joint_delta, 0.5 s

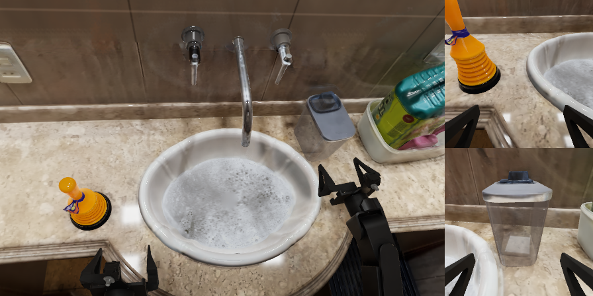R joints -27 16 -1 -71 -16 16 14, 748 -288 83, 98 17 -8, 17 -99 0, 99. L joints -1 -6 2 114 6 1 -44, 558 241 63, 94 2 -35, 2 -100 0, 99. Torso joints 100. Base. Camera 429 109 794, 46 -12 -88, -6 -99 10

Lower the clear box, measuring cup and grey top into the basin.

R464494513548513505473500 B500500500
